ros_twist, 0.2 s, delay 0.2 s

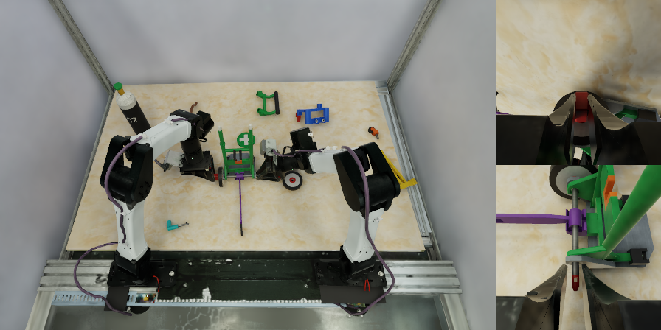R 314 -46 45, -3 93 -36, 100 3 0, 15. L 308 118 39, -23 -3 -97, 97 4 -23, 14. Camera -158 -46 946, 49 4 -87, 1 -100 -4

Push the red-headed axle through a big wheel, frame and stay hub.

right_twist: {linear: {x: 0.000, y: 0.000, z: 0.000}, angular: {x: 0.00, y: 0.00, z: 0.00}}
right_gripper: {position: 0.015}
left_twist: {linear: {x: 0.002, y: -0.013, z: 0.001}, angular: {x: -0.03, y: -0.01, z: 0.01}}
left_gripper: {position: 0.000}
